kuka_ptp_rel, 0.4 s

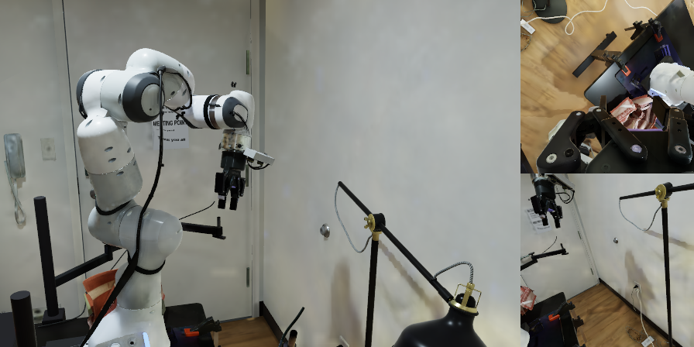R joints 47 -20 -6 -134 -6 94 -95, 277 207 349, -22 -29 -93, -65 -67 36, 65. Camera -24 -1216 850, 26 93 -26, 96 -27 0

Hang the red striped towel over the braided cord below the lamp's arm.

PTP_REL {A1 3.29, A2 1.79, A3 2.80, A4 -1.58, A5 1.86, A6 1.64, A7 -0.39}
GRIP(64.3)
